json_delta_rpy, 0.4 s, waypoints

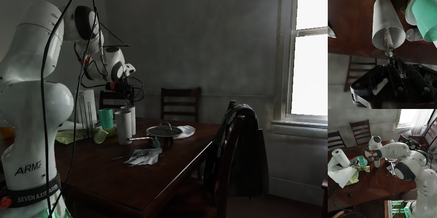R 666 499 246, 46 41 -79, -59 81 8, 18. Camera -128 -609 430, 70 69 -20, 70 -72 -5

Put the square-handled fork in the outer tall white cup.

{"arm": {"position": {"x": 3.3, "y": 4.5, "z": -28.5}, "rotation": {"roll": 0.8, "pitch": -1.6, "yaw": 0.5}, "grip": 0.00}}
